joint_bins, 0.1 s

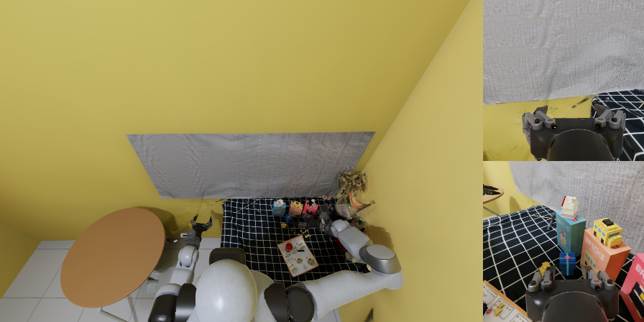R joints -142 -16 67 77 77 19 -44, 506 -373 57, 52 66 -54, 78 -62 0, 50. L joints 76 -75 -29 -115 -14 25 -2, 536 207 77, 95 -13 -30, -14 -99 0, 90. Camera -112 -43 1232, 70 0 -71, -2 -100 -2

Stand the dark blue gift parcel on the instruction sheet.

125 124 128 127 130 129 131 145 128 128 128 128 128 128 128 255
